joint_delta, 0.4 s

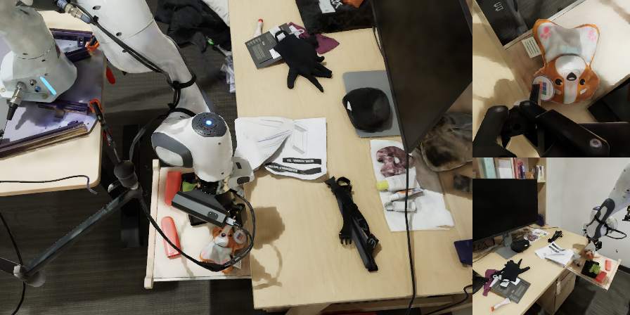R joints -32 46 -14 -108 -10 164 -87, 450 -495 45, -1 -30 -95, -83 54 -16, 88. Camera 460 -835 1071, 5 46 -89, 99 -11 -1

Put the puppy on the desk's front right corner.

R501502495505498506493500
